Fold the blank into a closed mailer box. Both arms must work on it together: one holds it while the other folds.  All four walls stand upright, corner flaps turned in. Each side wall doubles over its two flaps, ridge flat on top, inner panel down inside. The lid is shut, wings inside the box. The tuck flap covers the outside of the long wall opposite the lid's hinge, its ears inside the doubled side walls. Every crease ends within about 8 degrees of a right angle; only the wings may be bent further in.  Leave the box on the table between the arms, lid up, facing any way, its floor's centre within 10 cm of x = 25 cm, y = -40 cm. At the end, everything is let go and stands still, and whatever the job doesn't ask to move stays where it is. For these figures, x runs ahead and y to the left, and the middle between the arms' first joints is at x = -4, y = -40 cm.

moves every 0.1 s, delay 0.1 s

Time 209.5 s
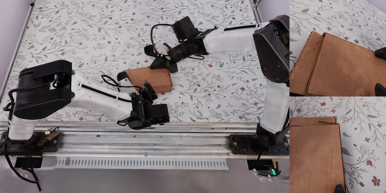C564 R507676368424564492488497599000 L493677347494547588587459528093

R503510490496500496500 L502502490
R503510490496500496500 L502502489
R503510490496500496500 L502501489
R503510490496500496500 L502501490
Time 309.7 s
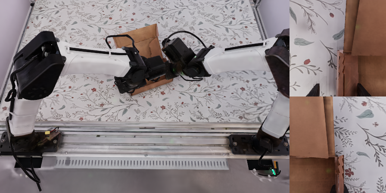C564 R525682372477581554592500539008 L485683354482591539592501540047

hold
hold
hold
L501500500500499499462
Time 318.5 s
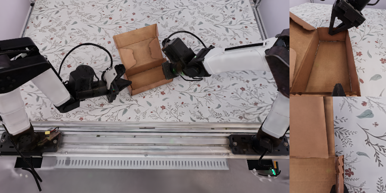C564 R525682372477581554592500539008 L489675350588530538540500408000

L504508501
L503508501
L503508501
L503508501
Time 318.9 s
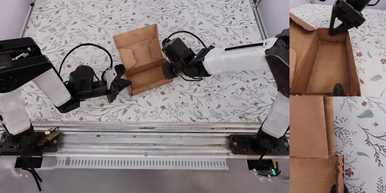C564 R525682372477581554592500539008 L489675350588529538540500408000

L503508501498499502500
L502508499498499503500
L500508498498499503500
L498508498497499503500
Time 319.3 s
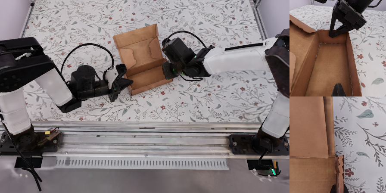C564 R525682372477581554592500539008 L491675351588528539540501408000

L498508498497500503500
L498508498497500503500
L498508498498500503500
L498508498498501503500
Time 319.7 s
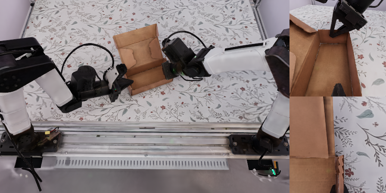C564 R525682372477581554592500539008 L491675351587529539541501409000

L498507498498501503500
L498506498498501502500
L498506498
L498506498
L498506498
L498506498
L498506498
L498506498
L498506498
L498506498
R500500500500500500540 L498506498
R500500500500500500540 L498506498499500501500
R500496500501500500540 L498506498
R499491499501500501518 L498506498499501500500
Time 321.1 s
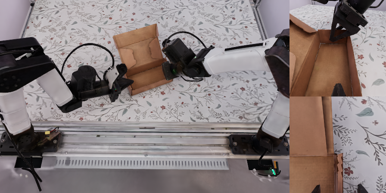C564 R526682372478581554592500539049 L491675351587529539541501409000

R500484498501500501512 L497506498499501499500
R501478497 L497506498
R501468496 L497505497500500499500
R499458496503501503500 L496506497
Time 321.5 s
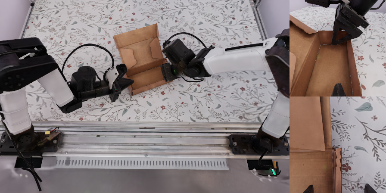C564 R528683371480583552592498539063 L491675351588527540541501409000

R498448495504501504500 L496506497500500499500
R496443494504501504500 L496506497
R493441502503501504500 L496506497499500499500
R491442510502502503500 L496506497499500499500
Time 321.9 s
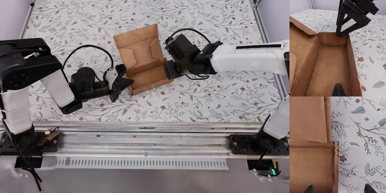C564 R529674368480583551592498540063 L491674351588524540541501409000

R491445515500503501500 L496506497
R493449516499503500500 L496506497
R494457517497503498500 L496506497
R496466519496503497500 L496505498
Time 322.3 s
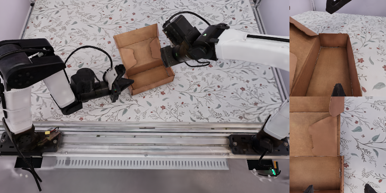C564 R524657372478582553592499540063 L491674351589522540541501409000

R494476523494503496500 L497505498
R492481525494503496500 L497505498
R489483525495502497500 L497504498
R490486522495501498500 L497504498
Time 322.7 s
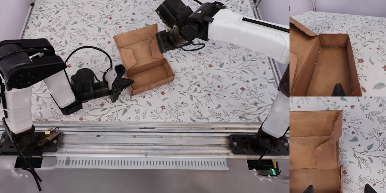C564 R520650379483585551593497536063 L491674351589522540541501409000

R492488517496501499500 L498504498
R496489511 L499504498
R497489509 L500504498
R497489509 L499504498
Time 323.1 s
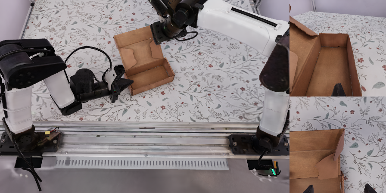C564 R517649384486587548593496535063 L491674351589521540541501409000

R495488511499500501500 L499504498
R494488513 L499504499
R495489512 L499504499
R496490510 L500505499
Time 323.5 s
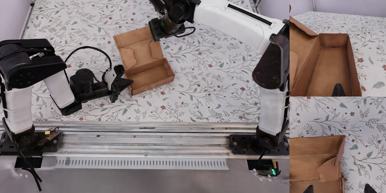C564 R516647387487587547593495535063 L491674351589521540541501409000

R496490510499500502500 L500504498
R496490508 L500504498
R497490507 L500504499
R499492504 L499504499
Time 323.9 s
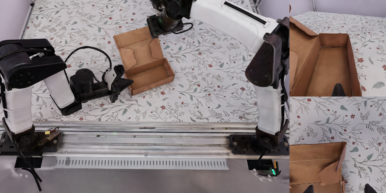C564 R515647389487588546593495535063 L491674351589521540541501409000

R500492504 L499504499
R499491504 L500504499
R499491505 L500504498
R499491505 L500505498
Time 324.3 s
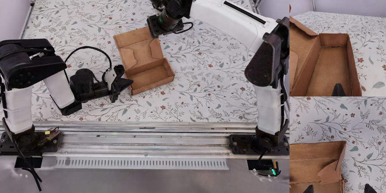C564 R515647389488588546593495535063 L491674351589521540541501409000

R498494503 L500504499
R498497501 L499504499
L499504499
L500504499
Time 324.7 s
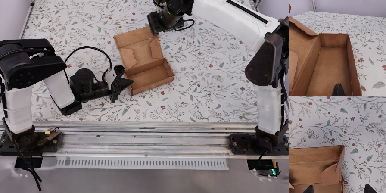C564 R515645390486587546594497535063 L491674351589521540541501409000

L500504498
L500504498
L500504499
L499504499
L499504499
L500504499
R500504502499500499489 L500504498
R501509505497500499489 L500504498
R502513508496500498492 L499504499
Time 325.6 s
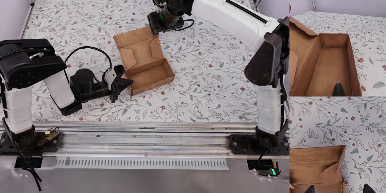C564 R514645390486588546594497535057 L491674351589521540541501409000

R504516510495500498500 L499504499
R506516510495501498500 L499504499
R506515510495501498500 L500504498
R505513508495500498500 L500504498
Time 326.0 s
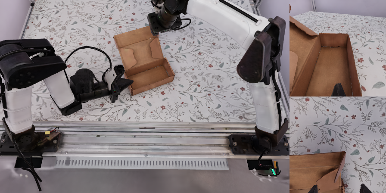C564 R514650393488590543594496535053 L491674351589521540541501409000

R503512507494500498500 L500504498
R504509503495500499500 L499505499
R504509502495500498500 L499504499
R505509500494500498500 L499504499
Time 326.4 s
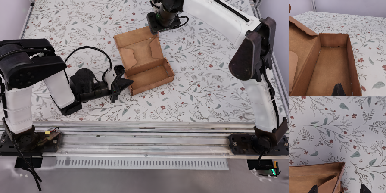C564 R514653396489591539594497535053 L491674351589521540541501409000

R504508502494500498500 L500504499
R505510502495501498500 L500504498
R507510501496501498500 L500504498
R507509500497501499500 L500504499
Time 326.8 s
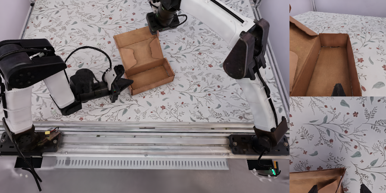C564 R514655397489593536593497535053 L491674351589521540541501409000

R504507501 L499504499
R504506501 L499504499
R504506500 L500504499
R504506500 L500504498
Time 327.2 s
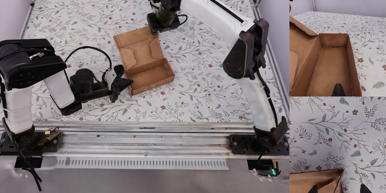C564 R514655397490593535594497535053 L491674351589521540541501409000

R504506500 L500504498
R504506501 L500504499
R503504501 L499504499
R501500502 L499504499
R500498501 L500504499
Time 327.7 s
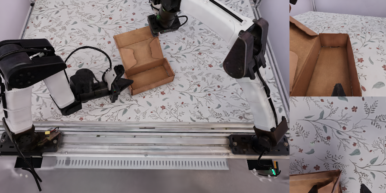C564 R515657397491594533594497535053 L491674351589521540541501409000

R499497500 L500504498
R499498500 L500504499
R499497500 L500504499
R500496500 L499504499
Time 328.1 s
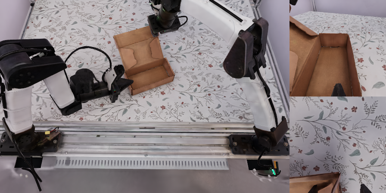C564 R515658397491594533594497535053 L491674351589521540541501409000

R500497499 L500504499
R499497500 L499504499
R500497500 L500504498
R500496500 L500504498
R500496500 L500504498
R500496500501500500460 L499504499
R500496499501500500460 L499504499
R500496500501500500461 L499504499
R500497500501500500485 L500504499
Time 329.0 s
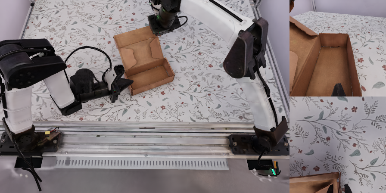C564 R515658397491594533594497535010 L491674351589521540541501409000

R500497500501500500494 L500504498
R500497499 L500504498
R500497500 L500504498
R500497500 L499504499
R500497499 L499504499
R500497500 L499504499
R500497500 L500504499
R500498500 L500504499
R500498500 L500504498
R500498501 L500504499
R499496503503500501500 L500504499
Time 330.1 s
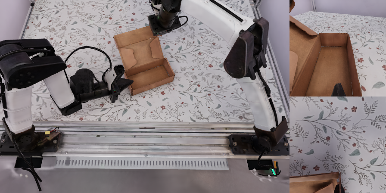C564 R515658397491594533594497535000 L491674351589521540541501409000

R497495505505500503500 L499504499
R497492503508500504500 L500504499
R498490503510501504500 L500504499
R498488502512501505500 L500504499
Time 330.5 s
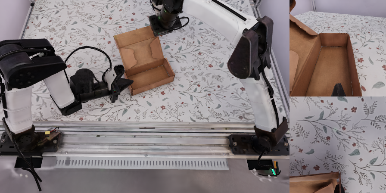C564 R516657396489593535594498535000 L491674351589521540541501409000

R497488503513501505500 L500504499
R497488503515502506500 L500504499
R497487503516502506500 L500504499
R498487502517502507500 L500504499
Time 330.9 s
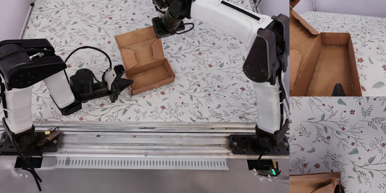C564 R518654393486589542593498536000 L491674351589521540541500409000

R498487501518502507500 L500504499
R498487500518503508500 L499504499
R498487500518503508500 L499504499
R497488500518503508500 L499504499
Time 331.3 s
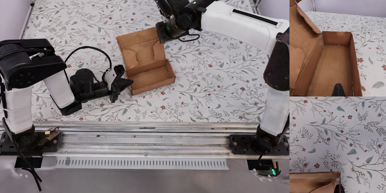C564 R520652389482583553593498536000 L491674351589521540541500409000

R497488499518503508500 L500504499
R497489499518503509500 L499504499
R497489498518503509500 L499504500
R497489497518502509500 L499504500
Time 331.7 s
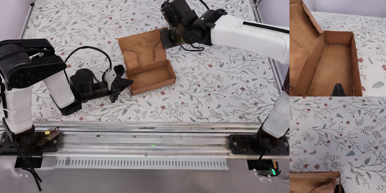C564 R522651385478574563594498535000 L491674351589521540541500409000

R497489497518502509500 L499504499
R497489497518502510500 L500504499
R497489496519502510500 L500504499
R497490496519502510500 L499504499
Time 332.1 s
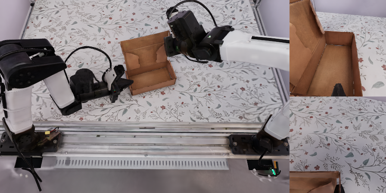C564 R524650381474564572594498535000 L491674351589521540541500409000

R496489495519502510500 L499504499
R496490495518502510500 L499504500
R497491495518502510500 L499504500
R496491495517502510500 L499504500
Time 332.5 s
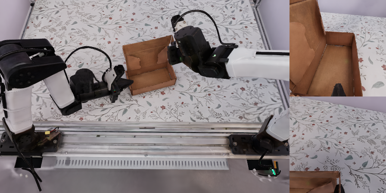C564 R526651376471552580594499535000 L491674351589521540541500409000

R496490495517502510500 L500504499
R496490495518502511500 L500504499
R497490494519501512500 L500504499
R498493493518501511500 L499504500
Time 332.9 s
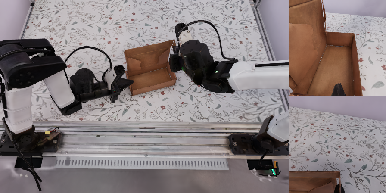C564 R527651373469540587594499534000 L491674351589521540541500409000

R497494492517500510500 L499504500
R497497494515501509500 L499504500
R497498496513501509500 L500504499
R495498499510501509500 L500504499
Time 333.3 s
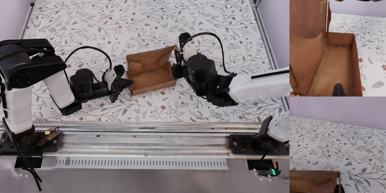C564 R529652369467527590594498535000 L491674351589521540541500409000

R496500499508501508500 L500504499
R496501498507501507500 L499504500
R496502498506501507500 L499504500
R496504498506501507500 L499504500
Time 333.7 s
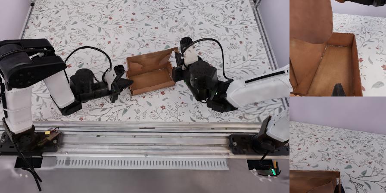C564 R529653368466520592594498535000 L491674351589521540541500409000

R497505498506500506500 L499504500
R497506498505500506500 L499504500
R497506498504500505500 L500504500
R496505499502500505500 L500504499
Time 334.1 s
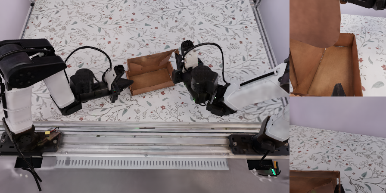C564 R529653367466515593594498535000 L491674351589521540541500409000

R496505500501500505500 L500504499
R496505500501500504500 L499504500
R496505500501500504500 L499504500
R496505500501500504500 L499504500
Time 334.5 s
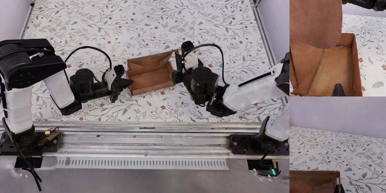C564 R529653367466513593594498534000 L491674351589521540541500409000

R496505500500500504500 L500504499
R497504499499499503500 L500504499
R497504499498498502500 L499504500
R497504499498498501500 L499504500
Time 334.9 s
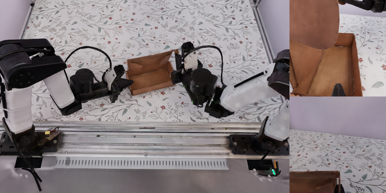C564 R529653368467510594594500533000 L491674351589521540541500409000

R497504499 L499504500
R498504499 L500504500
R498504499 L499504500
R498504499 L499504500
R498504499 L499504501
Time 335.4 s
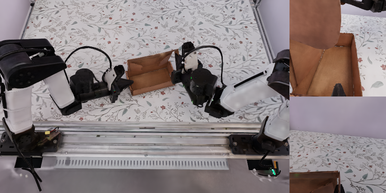C564 R529653368467510594595501533000 L491674351589521539540500408000

R498504499 L499504501
R498504499 L499504501
R498504499 L499504501
R498504499 L499504501
R499503499 L499504501
R499503499 L499504501
R499504497 L499504501
R500505496500500499500 L499504501
R501506494500501499500 L499504501
R502506492500502500500 L499504501
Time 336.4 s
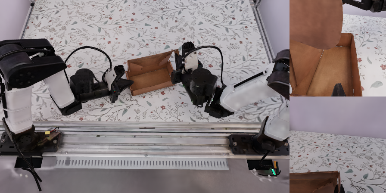C564 R529654368468510594595502532000 L491674351590521539540500408000

R503507491500502499500 L499504501
R503507491500502499500 L499504501
R504507492501503498500 L499504502
R504505493502503497500 L498504502
